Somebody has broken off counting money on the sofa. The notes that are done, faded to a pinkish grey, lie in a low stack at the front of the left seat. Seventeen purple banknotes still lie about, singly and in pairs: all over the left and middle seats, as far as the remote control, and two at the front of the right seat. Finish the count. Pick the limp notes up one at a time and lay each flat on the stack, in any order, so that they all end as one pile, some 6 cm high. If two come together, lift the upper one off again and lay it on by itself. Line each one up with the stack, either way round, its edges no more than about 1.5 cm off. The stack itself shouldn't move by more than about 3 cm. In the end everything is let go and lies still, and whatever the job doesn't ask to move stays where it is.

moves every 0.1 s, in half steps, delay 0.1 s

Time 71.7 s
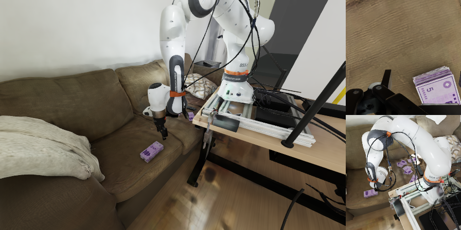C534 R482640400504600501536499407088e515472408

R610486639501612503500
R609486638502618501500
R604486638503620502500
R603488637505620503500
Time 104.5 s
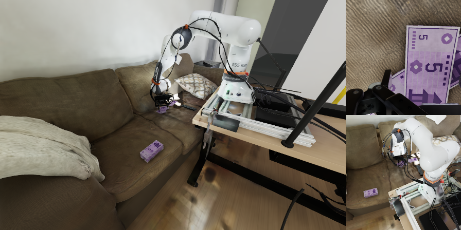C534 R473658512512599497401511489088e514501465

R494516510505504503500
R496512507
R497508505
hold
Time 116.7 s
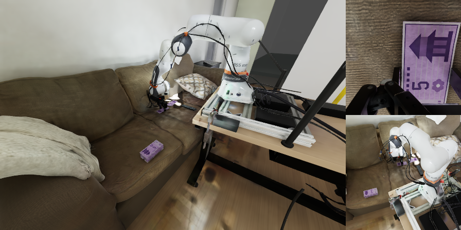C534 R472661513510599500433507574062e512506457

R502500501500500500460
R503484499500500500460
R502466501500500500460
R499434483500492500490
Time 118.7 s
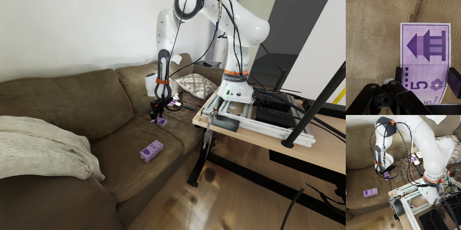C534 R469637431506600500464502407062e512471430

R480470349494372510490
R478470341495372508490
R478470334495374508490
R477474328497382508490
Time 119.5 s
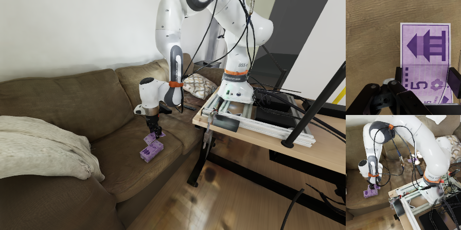C534 R468630381502600500568499427062e515469411

R470578436499476502490
R472584470499486502490
R473578487499492502490
R471554493498494503490
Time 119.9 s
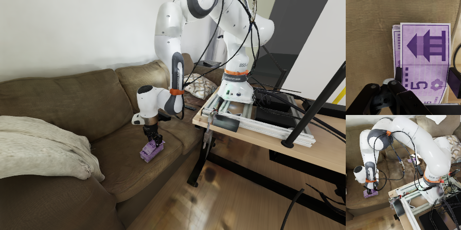C534 R468638374502600500574498433062e515475406

R469532492498496503490
R469518492497496505490
R472510492497496505490
R474510493498496503490
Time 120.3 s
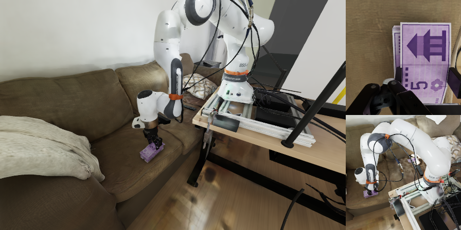C534 R467641374502600500574498433062e514480406

R475510494498496503490
R480510494
R488510497
R494506498
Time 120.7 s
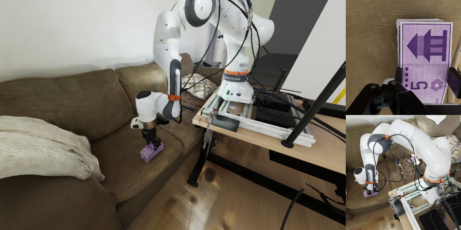C534 R464642373501600500576499434062e513481406

R498504499
R500500500
hold
R501496498
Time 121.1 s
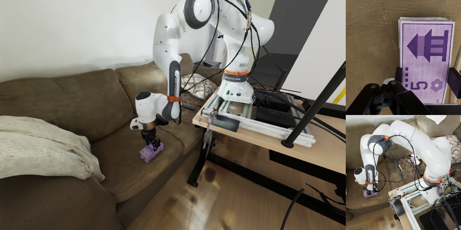C534 R464643373501600500576499435062e513482406

R501496498
R501496498
R501496498
R501496498
R501496498
R501496498
R501496498500500500526
R501496498500500500526
R502480501500500500526
R502462504500500500519
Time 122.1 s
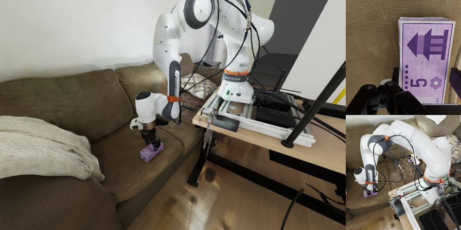C534 R464643373501600500576499435076e513481406

R508448536500510500511
R517438570500520500500
R530448621499540497500
R538462660499556497500
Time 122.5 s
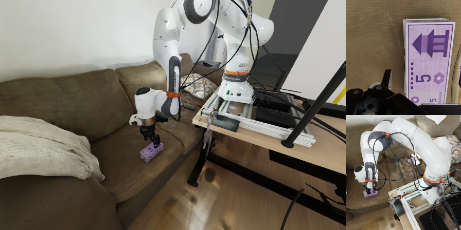C534 R463637379500600499571499430088e513476410

R545480683500574496500
R547492689500584496500
R548498685500594496500
R544500680502602497500
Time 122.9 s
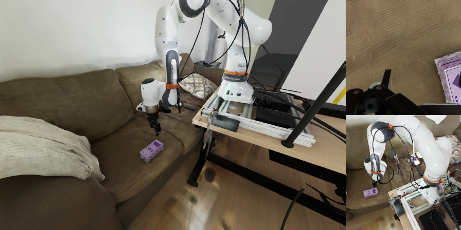C534 R467636408502600498540497408088e512472423

R542500676503608495500
R540500675503614495500
R538500674503618495500
R536500675503620495500
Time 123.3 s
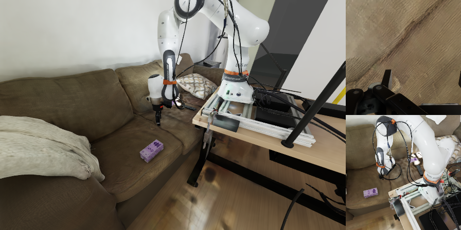C534 R473638436503600498485498401088e512471437

R536502675504624493500
R534504674504624493500
R535506672505626492500
R533510671504624490500
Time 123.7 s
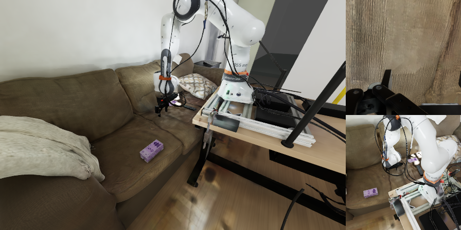C534 R478638464503600498431501428088e514471451

R529516670503624488500
R526520671503622488500
R523526672503618488500
R522528670504614490500
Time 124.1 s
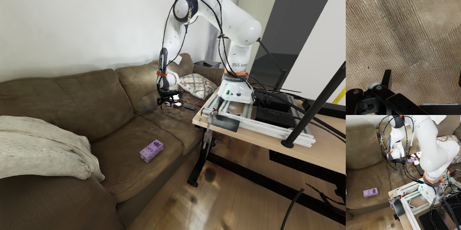C534 R483638491506600498402505481088e517473461

R519532671504606490500
R519534671504602490500
R518538673504594490500
R517540674504586490500
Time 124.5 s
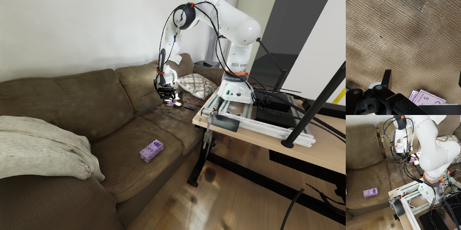C534 R488640518508600497406509532088e519480469

R516556657503572492500
R514572642502560494500
R510590596500540496500
R504602560500524496500
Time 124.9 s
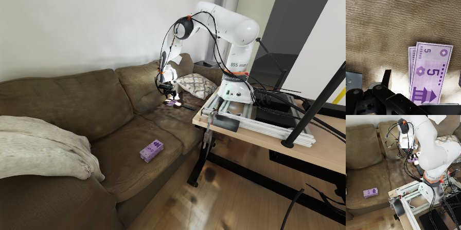C534 R493645540509600496421510560088e521491477

R497594527499512497500
R491578506499508497500
R488552500499506497500
R487530501
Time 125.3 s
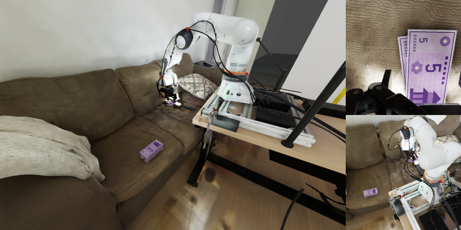C534 R494656543510599497423510563088e523501480

R487516501
R490508501
R496508500
R498508496497504498500
